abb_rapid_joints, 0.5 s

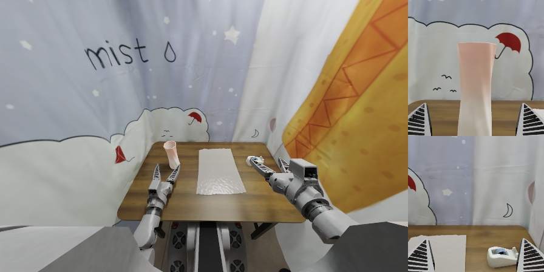R joints -144 4 8 -166 4 -24 6, 217 -255 291, 93 0 -36, 0 -100 -1, 119. L joints 104 -3 -5 -87 -1 -36 -8, 324 236 114, 100 -4 -1, -4 -100 1, 119. Base. Camera -110 25 696, 78 -1 -63, -1 -100 0
T_ROB_R: MoveAbsJ [-143.7,3.9,7.5,-166.2,4.3,-23.6,6.1], vmax, fine, tool0;
T_ROB_R: g_MoveTo 119.2;
T_ROB_L: MoveAbsJ [104.1,-2.6,-4.7,-87.2,-1.3,-36.1,-8.2], vmax, fine, tool0;
T_ROB_L: g_MoveTo 119.1;
Set_base [0.0,0.0,0.0];

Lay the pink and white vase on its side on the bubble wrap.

T_ROB_L: MoveAbsJ [102.5,-2.5,-4.7,-84.8,-0.8,-37.9,-7.9], vmax, fine, tool0;
Set_base [-0.1,-0.1,0.0];
